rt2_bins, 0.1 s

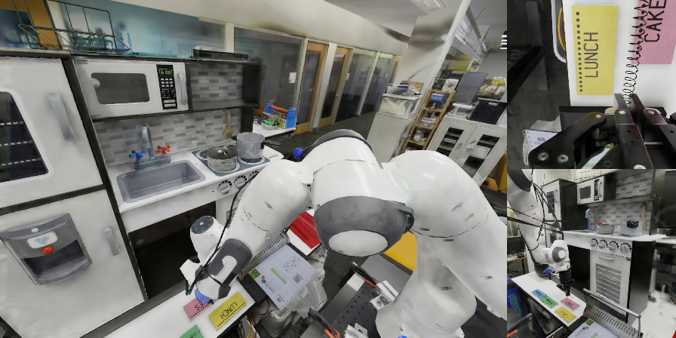R 485 281 143, -1 -19 -98, 100 3 -2, 9. Camera 79 524 907, 66 -58 -48, -63 -77 6

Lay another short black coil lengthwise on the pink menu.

0 133 132 125 128 128 128 254
